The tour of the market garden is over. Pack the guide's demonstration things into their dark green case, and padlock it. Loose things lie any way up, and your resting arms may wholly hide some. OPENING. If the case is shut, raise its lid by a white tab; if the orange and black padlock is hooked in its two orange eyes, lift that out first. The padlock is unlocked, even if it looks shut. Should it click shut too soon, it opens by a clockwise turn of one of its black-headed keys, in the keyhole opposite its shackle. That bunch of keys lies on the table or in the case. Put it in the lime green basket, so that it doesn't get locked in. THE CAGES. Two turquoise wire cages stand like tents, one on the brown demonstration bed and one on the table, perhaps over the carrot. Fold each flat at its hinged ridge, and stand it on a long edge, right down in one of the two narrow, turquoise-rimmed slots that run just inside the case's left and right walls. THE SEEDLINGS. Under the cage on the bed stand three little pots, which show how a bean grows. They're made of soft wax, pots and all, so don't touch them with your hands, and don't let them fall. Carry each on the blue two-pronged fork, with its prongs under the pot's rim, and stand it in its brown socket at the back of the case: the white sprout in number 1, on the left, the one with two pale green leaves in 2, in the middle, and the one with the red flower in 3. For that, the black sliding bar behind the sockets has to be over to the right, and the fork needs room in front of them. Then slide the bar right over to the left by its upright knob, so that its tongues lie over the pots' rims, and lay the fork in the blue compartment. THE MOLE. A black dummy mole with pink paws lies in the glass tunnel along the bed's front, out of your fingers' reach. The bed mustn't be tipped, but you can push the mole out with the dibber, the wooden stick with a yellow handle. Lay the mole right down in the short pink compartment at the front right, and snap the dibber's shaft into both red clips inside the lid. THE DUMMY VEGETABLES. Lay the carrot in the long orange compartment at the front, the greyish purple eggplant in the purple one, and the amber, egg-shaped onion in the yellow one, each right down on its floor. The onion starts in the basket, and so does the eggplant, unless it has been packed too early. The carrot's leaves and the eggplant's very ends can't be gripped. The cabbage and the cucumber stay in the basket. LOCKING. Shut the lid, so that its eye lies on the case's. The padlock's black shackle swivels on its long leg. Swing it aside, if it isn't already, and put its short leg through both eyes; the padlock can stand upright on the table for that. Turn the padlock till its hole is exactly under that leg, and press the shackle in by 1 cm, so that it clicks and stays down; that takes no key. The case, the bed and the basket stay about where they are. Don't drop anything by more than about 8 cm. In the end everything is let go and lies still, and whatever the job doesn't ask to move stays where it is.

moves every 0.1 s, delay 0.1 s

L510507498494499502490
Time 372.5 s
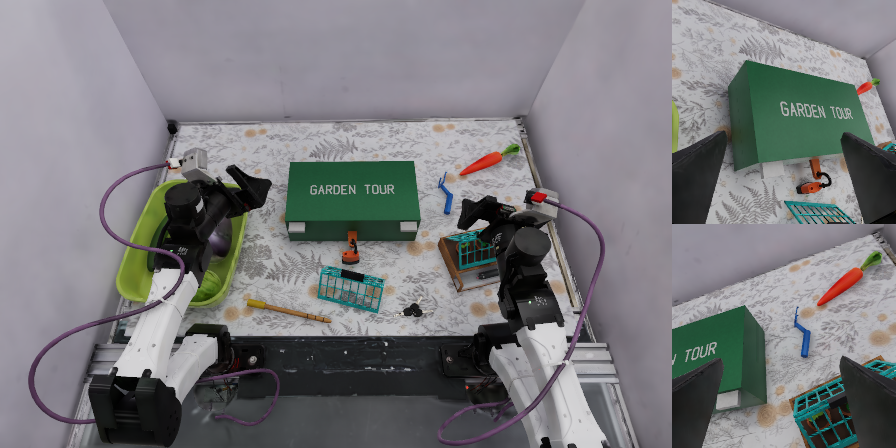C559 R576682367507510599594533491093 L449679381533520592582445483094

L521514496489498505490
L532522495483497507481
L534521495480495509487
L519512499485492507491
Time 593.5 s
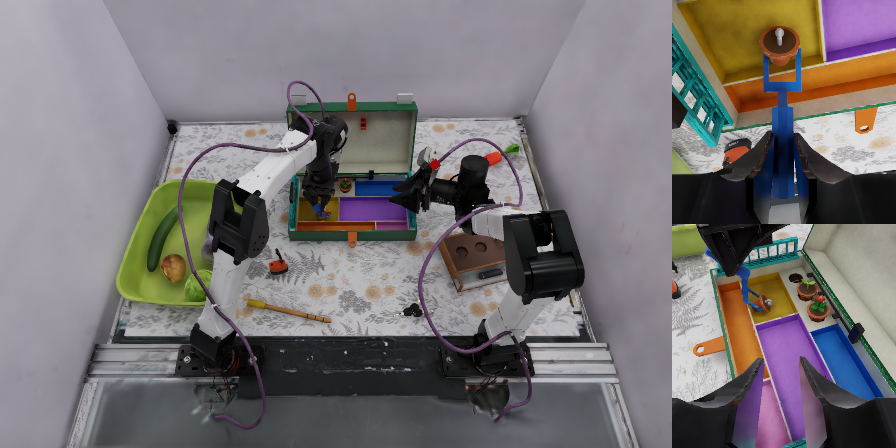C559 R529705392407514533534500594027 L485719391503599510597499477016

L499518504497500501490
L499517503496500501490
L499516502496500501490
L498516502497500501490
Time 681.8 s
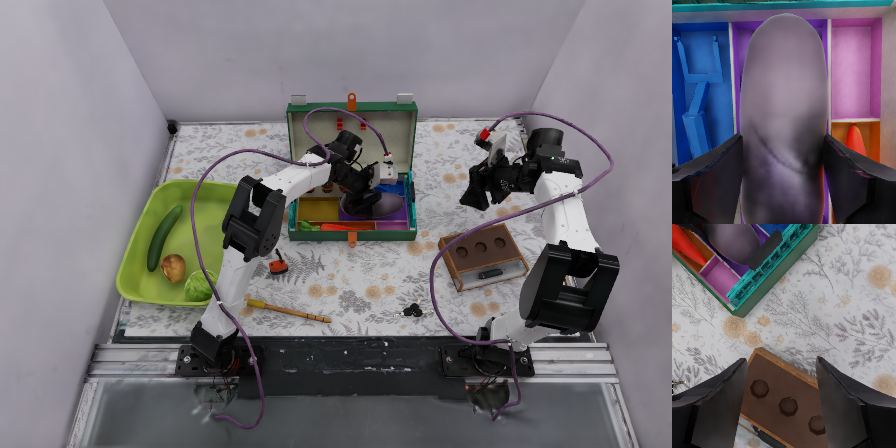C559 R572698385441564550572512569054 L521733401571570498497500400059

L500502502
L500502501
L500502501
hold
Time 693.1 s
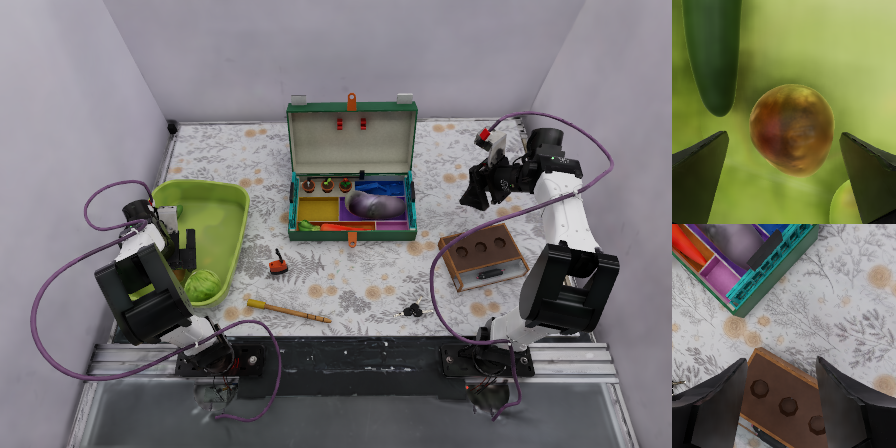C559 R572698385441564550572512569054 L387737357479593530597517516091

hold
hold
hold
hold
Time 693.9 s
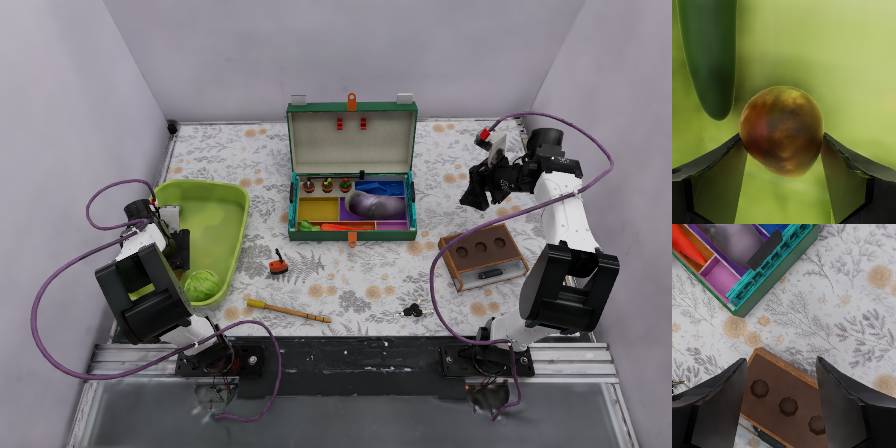C559 R572698385441564550572512569054 L388737357479593530598518513057

L500500500500499500460
L500500500500499500460
L500500500500500500460
hold
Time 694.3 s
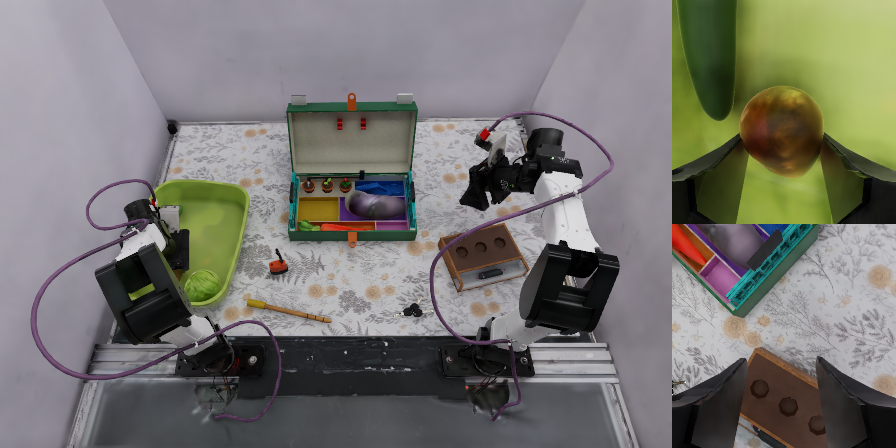C559 R572698385441564550572512569054 L388737357479593530598518513056

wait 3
L500482500
L500465500
L503453501
L505445504501502501490
L518453509501507500490
L530465511498511499490
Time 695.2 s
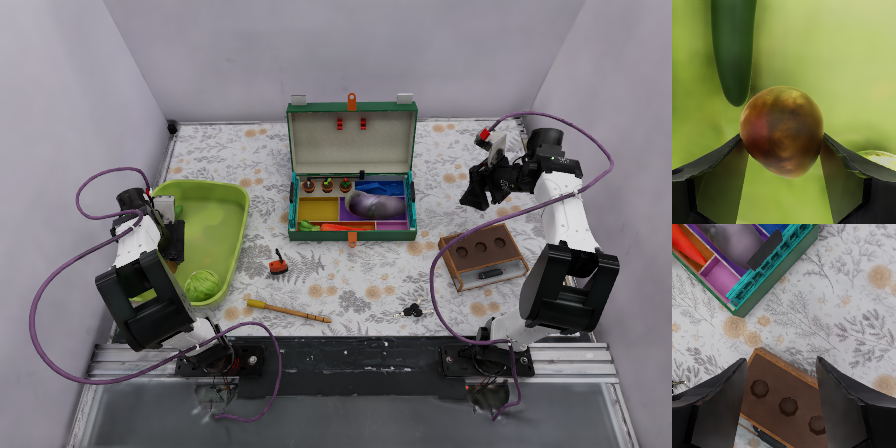C559 R572698385441564550572512569054 L388727359479592532598519511056

L539473513497514499490
L528480508498509499490
L526479510499509500490
L526477512499509501490
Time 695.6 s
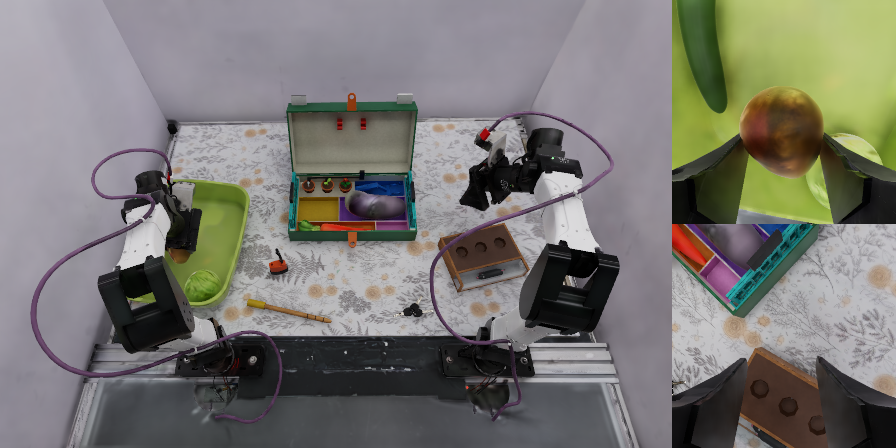C559 R572698385441564550572512569054 L398721364484593532598518496056

L533474518500512501490
L526479515500509500490
L525483513499508500490
L527484512498508500490
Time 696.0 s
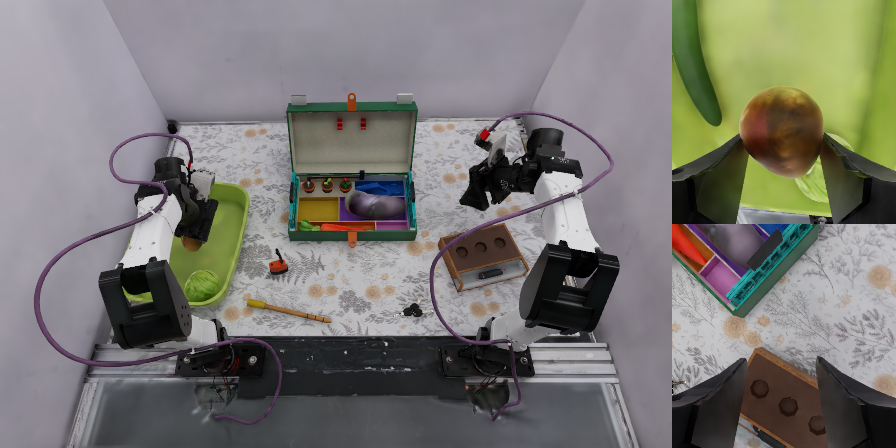C559 R572698385441564550572512569054 L407715369488593535597519482056

L534480517498511500490
L527482514500509500490
L527485511499508500490
L530488508499508500490
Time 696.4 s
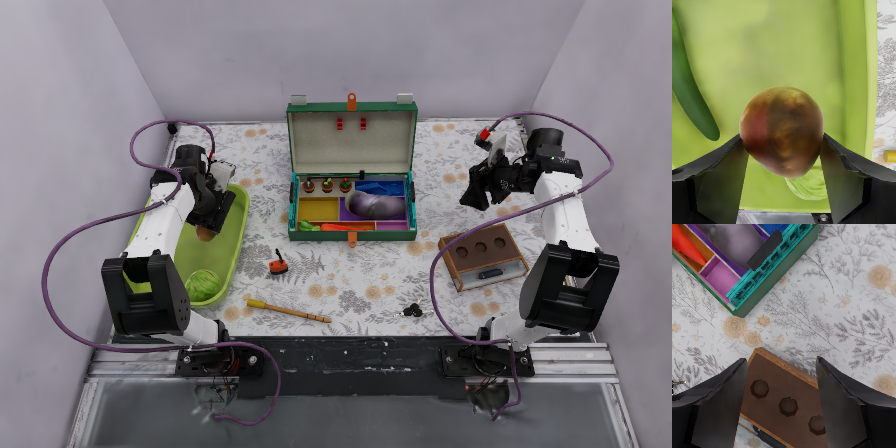C559 R572698385441564550572512569054 L417712374492593535593519469056

L539487511498510500490
L531487510500508500490
L530490507500506500490
L531492505500505501490
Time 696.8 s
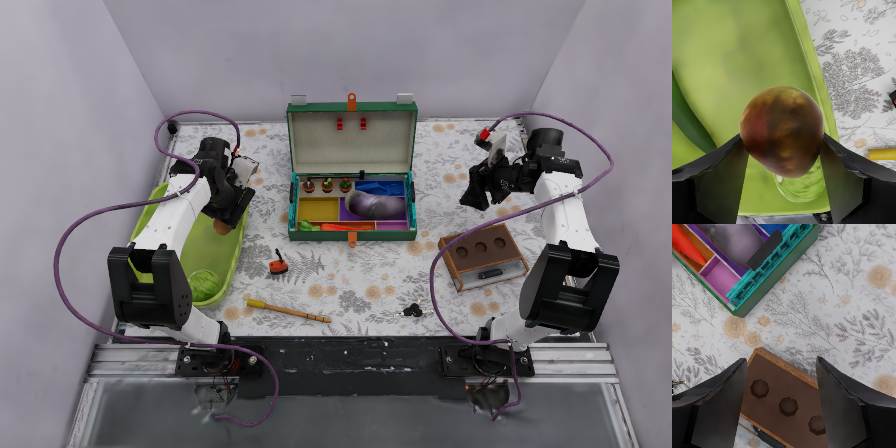C559 R572698385441564550572512569054 L428711378497594534589519457056

L539493506499507501490
L533493506500506500490
L531493506500505500490
L531493505501504501490
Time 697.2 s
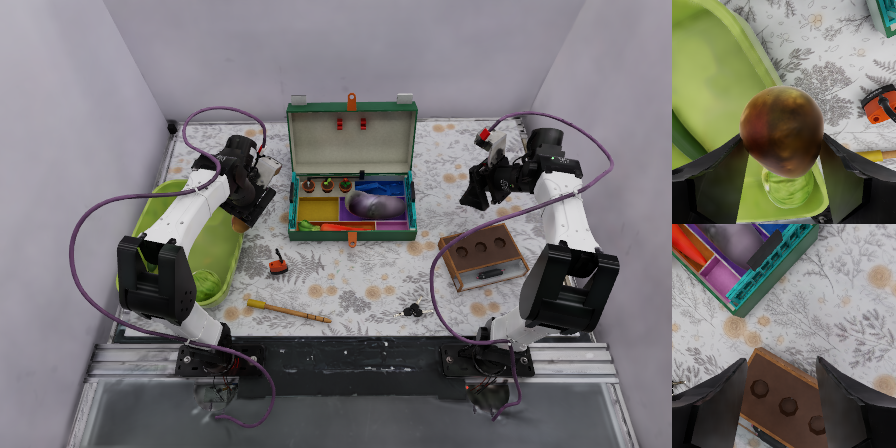C559 R572698385441564550572512569054 L439711379500594533583518448056

L539493507501506501490
L533494505501505500490
L531494505501504500490
L531493506501504500490
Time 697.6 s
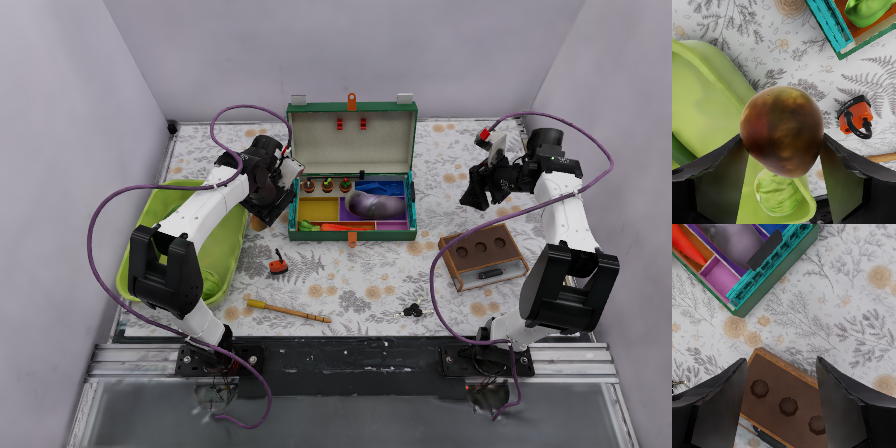C559 R572698385441564550572512569054 L450711380502595532578519440056

L540492509501506500490
L534493506501505500490
L532495505500505501490
L532494505500505501490
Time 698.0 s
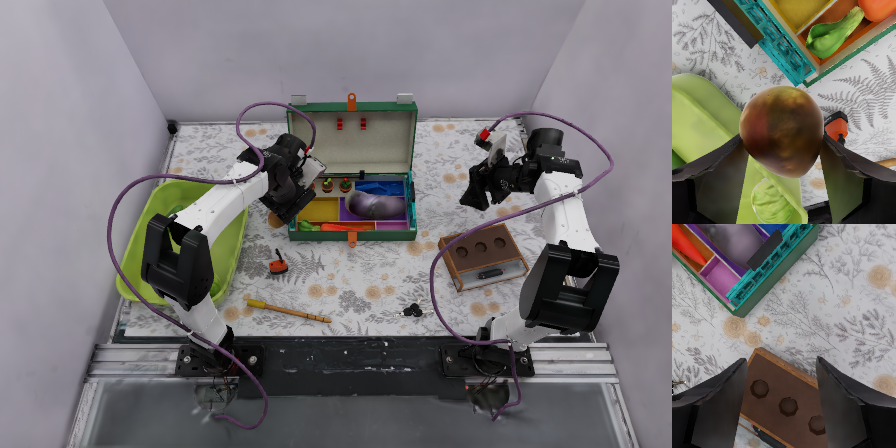C559 R572698385441564550572512569054 L462712382505595532572519434056

L540493507501507501490
L532494505501505500490
L529497509501504500490
L526499516500504501490
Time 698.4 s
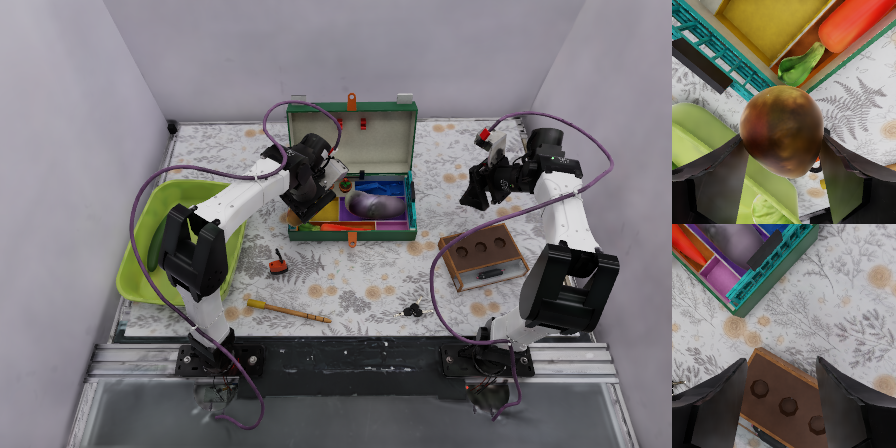C559 R572698385441564550572512569054 L473712383507595531566519427056

L532500524501505500490
L526505530501504501490
L517507530500503501490
L507505531
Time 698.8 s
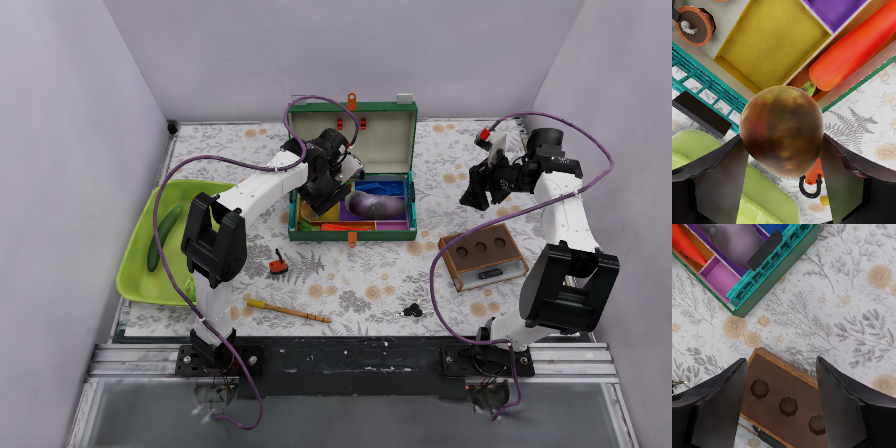C559 R572698385441564550572512569054 L482716391508595531563519425056

L503503528
L498499519
L495496513
L495494508
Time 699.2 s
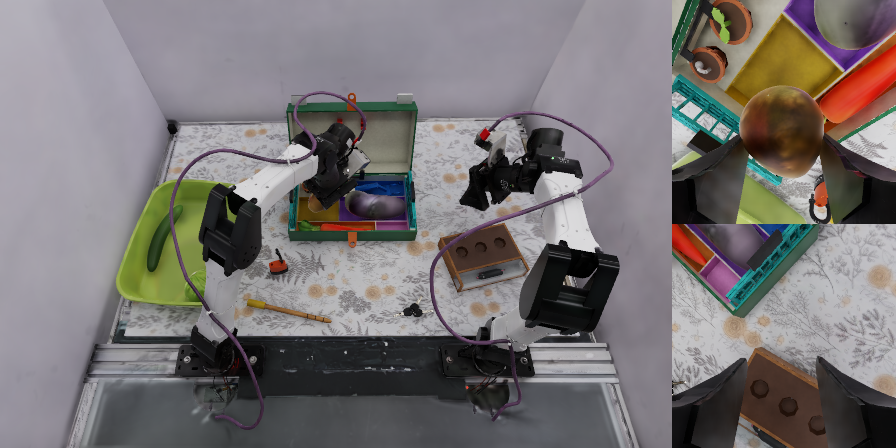C559 R572698385441564550572512569054 L485719398508595531562520424056

L496497508
L496501509
L496505509
L497505509
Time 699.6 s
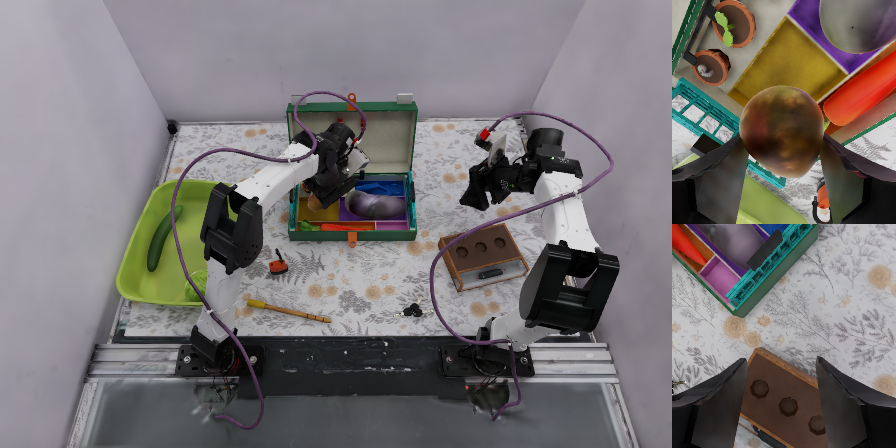C559 R572698385441564550572512569054 L485720399507595530562520424056

L498504510
L498504510
L497505510
L496505509
